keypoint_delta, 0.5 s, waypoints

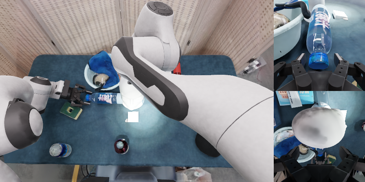R -25 563 332, -26 97 0, 2 0 -100, 85. L -285 836 318, 83 56 -3, -4 0 -100, 62. Camera 865, 1 92 40, 100 -1 0

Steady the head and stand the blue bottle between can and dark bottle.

R502510495502500442499500559 L500500501503499558499499440
